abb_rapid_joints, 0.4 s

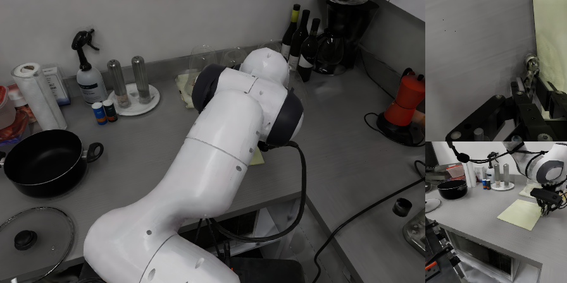R joints -28 60 11 -75 -5 140 -21, 717 -229 18, 11 9 -99, -4 100 9, 20. Camera -176 -84 874, 69 2 -73, 3 -100 0
MoveAbsJ [-27.8,60.5,11.0,-75.0,-4.8,139.6,-20.7], vmax, fine, tool0;
g_MoveTo 20.4;

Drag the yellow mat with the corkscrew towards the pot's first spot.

MoveAbsJ [-22.7,56.3,10.6,-81.6,-7.8,138.2,-19.7], vmax, fine, tool0;
g_MoveTo 20.7;
